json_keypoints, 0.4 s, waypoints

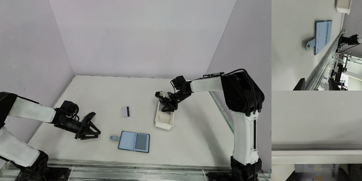R 400 -160 35, 13 53 -84, 97 -25 -1, 53. L 179 211 65, -6 -88 -47, -3 -47 88, 34. Camera -183 19 664, 76 0 -65, 2 -100 2
{"right": {"points": [384.7, -222.9, 136.2, 364.9, -150.9, 35.4, 435.3, -168.8, 35.0]}, "left": {"points": [185.3, 316.8, 122.0, 177.9, 198.6, 88.9, 179.3, 223.9, 41.7]}}

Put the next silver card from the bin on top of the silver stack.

{"right": {"points": [386.1, -223.6, 221.2, 370.5, -149.7, 122.3, 434.2, -166.1, 121.9]}, "left": {"points": [185.0, 316.6, 122.1, 177.7, 198.4, 89.0, 178.7, 223.7, 41.7]}}
